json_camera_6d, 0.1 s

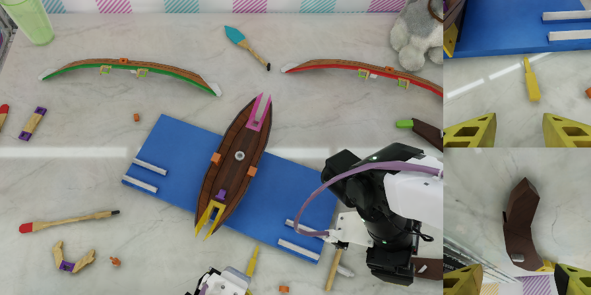R 302 180 639, 49 55 68, 33 -83 44, 55. L 16 232 642, 41 -39 82, 88 41 -24, 35. Camera 714, -2 -46 -89
{"right": {"position": [0.302, 0.180, 0.639], "rotation": [-0.809, -0.007, 0.588, 0.329, -0.835, 0.442], "gripper": 0.055}, "left": {"position": [0.016, 0.232, 0.642], "rotation": [0.243, -0.822, -0.515, 0.878, 0.412, -0.244], "gripper": 0.035}}

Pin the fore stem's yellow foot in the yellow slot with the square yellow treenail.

{"right": {"position": [0.329, 0.185, 0.642], "rotation": [-0.846, 0.226, 0.482, 0.131, -0.789, 0.600], "gripper": 0.056}, "left": {"position": [0.031, 0.231, 0.651], "rotation": [0.227, -0.785, -0.577, 0.870, 0.429, -0.241], "gripper": 0.034}}
